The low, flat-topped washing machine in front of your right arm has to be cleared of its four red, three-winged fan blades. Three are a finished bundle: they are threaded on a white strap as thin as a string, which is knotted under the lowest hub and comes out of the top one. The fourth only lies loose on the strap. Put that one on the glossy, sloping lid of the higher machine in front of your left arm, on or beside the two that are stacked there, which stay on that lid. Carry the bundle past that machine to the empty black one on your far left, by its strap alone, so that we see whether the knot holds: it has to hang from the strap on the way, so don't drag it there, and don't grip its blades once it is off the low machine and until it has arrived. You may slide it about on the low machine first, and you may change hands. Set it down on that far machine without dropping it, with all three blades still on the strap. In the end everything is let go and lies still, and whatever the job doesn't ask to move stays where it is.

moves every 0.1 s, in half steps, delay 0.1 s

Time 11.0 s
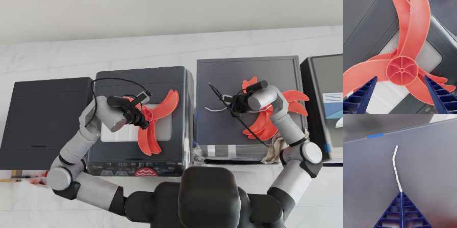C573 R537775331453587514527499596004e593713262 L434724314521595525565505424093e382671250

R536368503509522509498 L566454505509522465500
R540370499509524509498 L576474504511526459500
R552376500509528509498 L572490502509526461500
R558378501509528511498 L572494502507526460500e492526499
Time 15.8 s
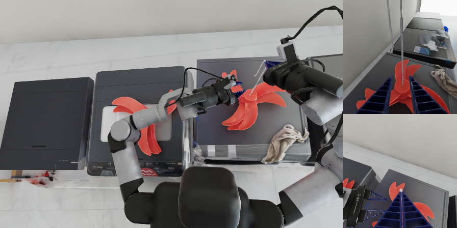C573 R560675344470559575593500537003e604673253 L549713337589531533535500406035e427692287

L539514509
L557520515
L561520517
L557518521
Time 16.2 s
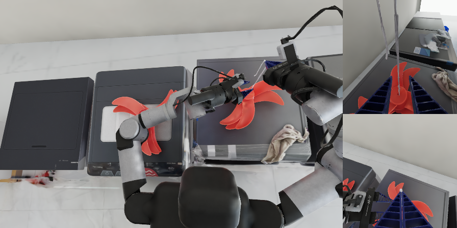C573 R560675344470559575593500537003e604673253 L558717338589531533535500406035e436694288

L541514519500498500485
L525508514500498500485
L509502509500498498472
L504500502500500498479e504512498
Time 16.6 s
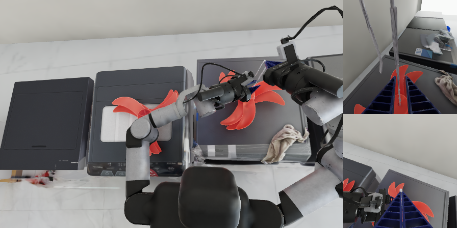C573 R560675344470559575593500537003e604673253 L566719341589531534536500407014e445695288

L500500500500500500492
hold
hold
hold
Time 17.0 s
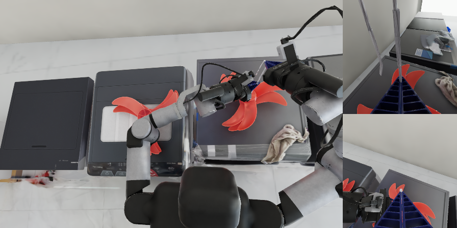C573 R559675344470559575593500537003e604673253 L566719342589531534536500407003e445696288

hold
hold
hold
R508500495500500500538 L500488502
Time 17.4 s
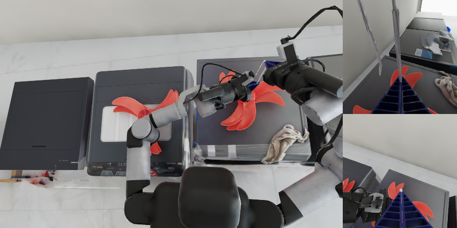C573 R559675344470559575593500537003e604673252 L566719341589531534536500407003e445696288

R515500491500500500538 L500474502
R540504475498500500528 L500436504
R559504463498500500509 L498412504
R586500447 L487386507504500494498
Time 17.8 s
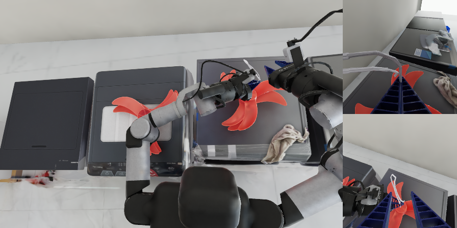C573 R565673340469558575593500538039e607673247 L566713341588533534536499407003e445692288

R599502436 L477374510505498492498
R610500432 L463360515505496490498
R599504440500504502500 L453356514505498488498e476464496
R569504461 L469408512505498492498e486484499
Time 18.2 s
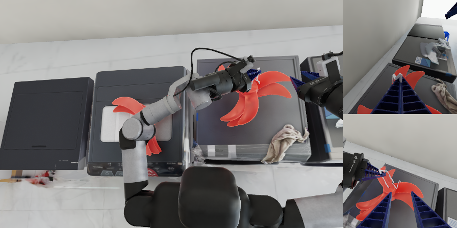C573 R584672327469557576592500538040e614671229 L560689343589529535537500407003e442683288

R565506459 L457410515505496490498
R574502452e512550503 L432388519505496488498
R557502464 L403354528510492481498
R536500479 L393370528509490483498
